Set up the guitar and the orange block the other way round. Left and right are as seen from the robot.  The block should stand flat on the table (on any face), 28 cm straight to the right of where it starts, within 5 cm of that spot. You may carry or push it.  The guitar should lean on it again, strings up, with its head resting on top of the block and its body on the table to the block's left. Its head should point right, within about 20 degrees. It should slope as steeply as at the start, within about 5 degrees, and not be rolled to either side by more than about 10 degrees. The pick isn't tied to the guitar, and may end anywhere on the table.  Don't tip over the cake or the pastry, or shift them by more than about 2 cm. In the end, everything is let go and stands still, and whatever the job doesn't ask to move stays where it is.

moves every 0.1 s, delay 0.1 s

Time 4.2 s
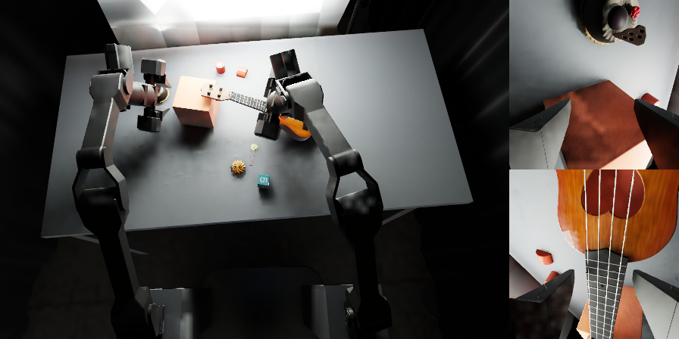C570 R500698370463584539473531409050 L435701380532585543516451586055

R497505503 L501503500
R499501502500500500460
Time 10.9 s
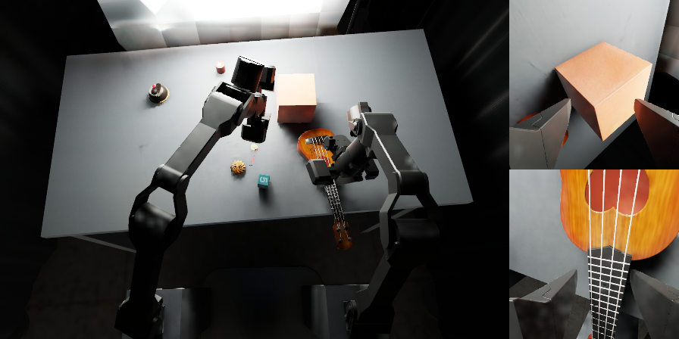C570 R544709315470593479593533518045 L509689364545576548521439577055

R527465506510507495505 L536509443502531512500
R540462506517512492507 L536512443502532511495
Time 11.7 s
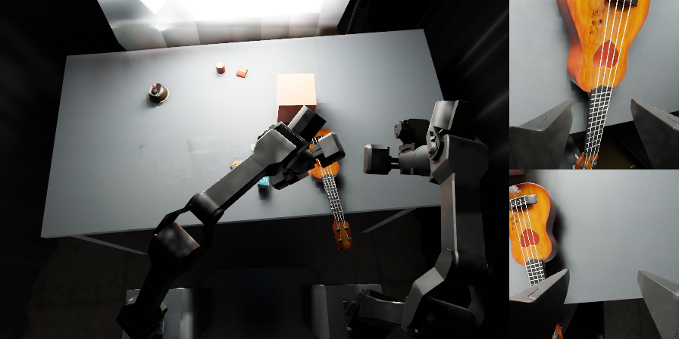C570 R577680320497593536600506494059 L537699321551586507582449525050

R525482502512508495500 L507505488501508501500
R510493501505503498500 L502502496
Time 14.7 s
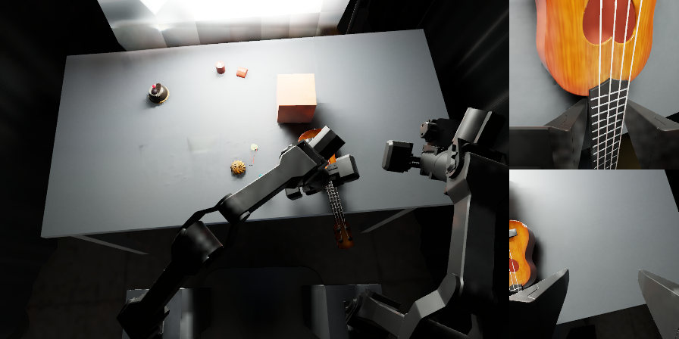C570 R586674321507587549599501485059 L546713316550587502586451516026

L488475498498494500490
L473471502496486500490
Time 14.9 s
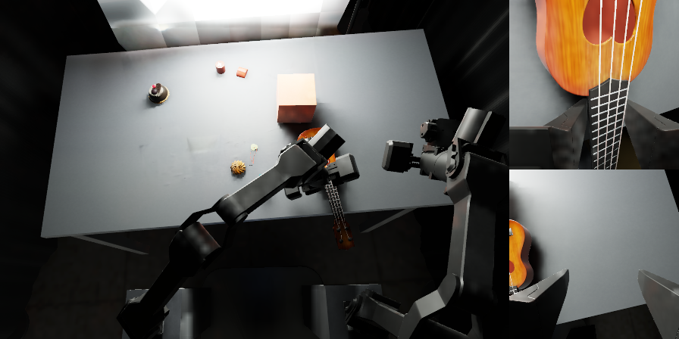C570 R586674321507587549599501485059 L545709315550587502585451518026

L460472506495479499490
L452475516494473498490
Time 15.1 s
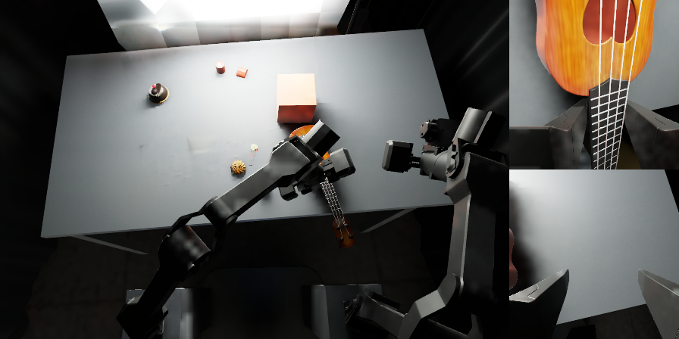C570 R586674321507587549599501485059 L539703316549587505583451529026

L451477523493471497490
L454479533494470496490
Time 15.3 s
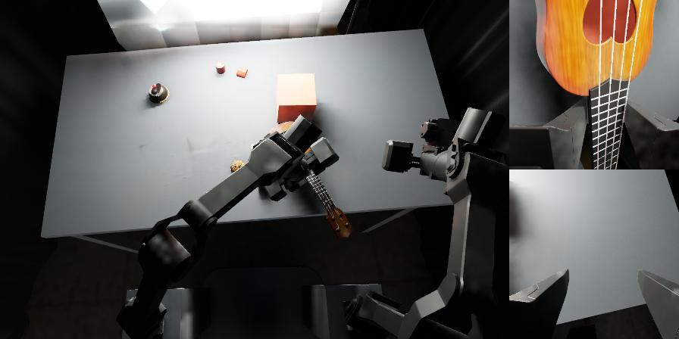C570 R586674321507587549599501485059 L529698319549587511575452546026

L456481540495470494490
L459485547496472493490
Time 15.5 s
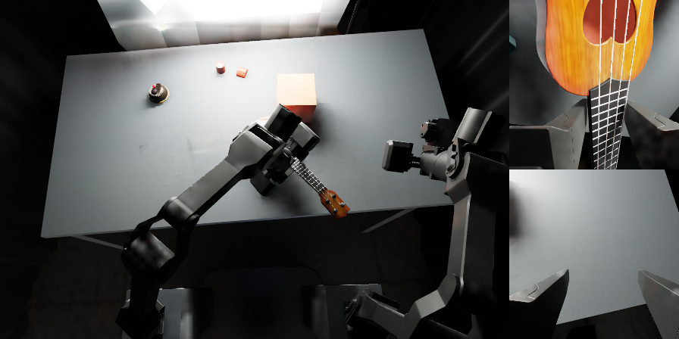C570 R586674321507587549599501485059 L520694326548586518562452563026

L461487550497473493490
L465490553498474493490
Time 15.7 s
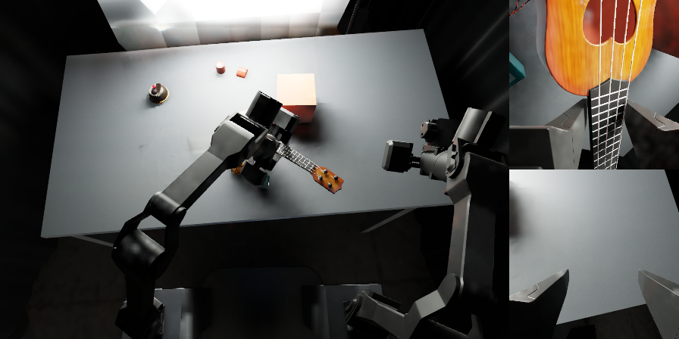C570 R586674321507587549599501485059 L512691336547584526546452575026

L467494555498475493490
L468498557498476492490
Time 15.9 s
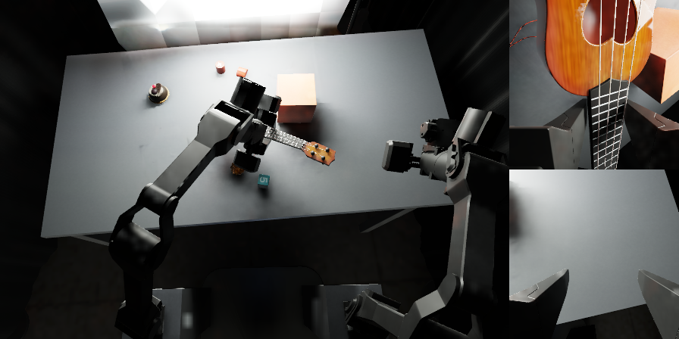C570 R586674321507587549599501485059 L505690347545583533529451582026

L468500557499477492490
L470503554499478493490
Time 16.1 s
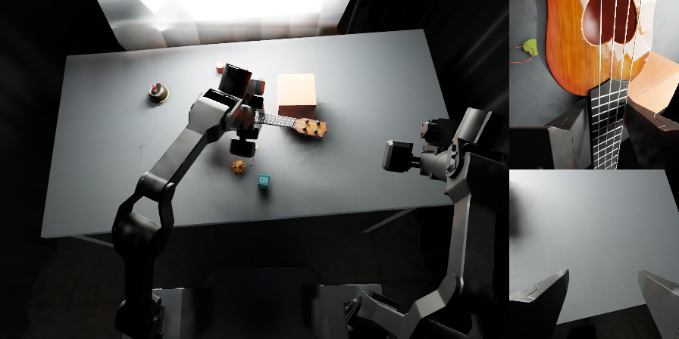C570 R586674321507587549599501485059 L499690358544581539513451586026

L471505551498478493490
L479504538499484495490
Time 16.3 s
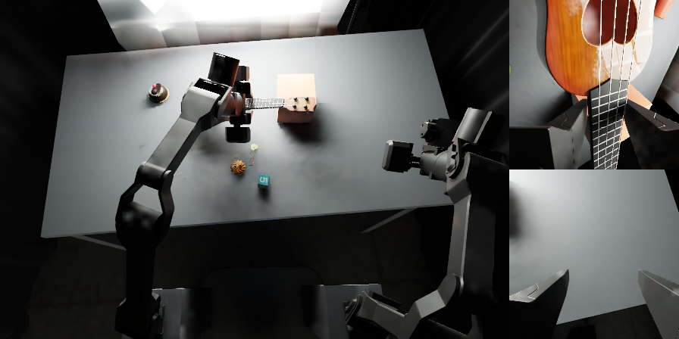C570 R586674321507587549599501485059 L493692369540579545497452587026

L485503526499489496490
L494502512500495498490
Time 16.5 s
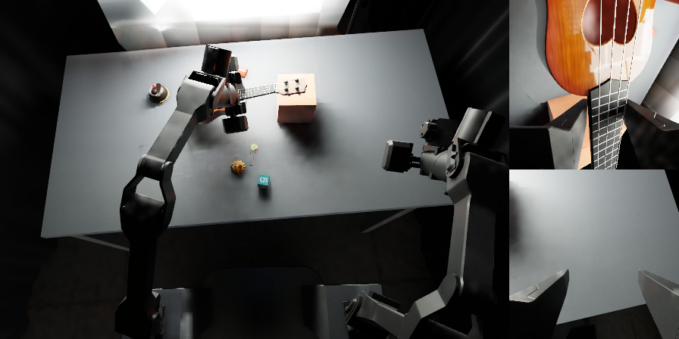C570 R586674321507587549599501485059 L489693376537579549485453587026

L498500503
hold
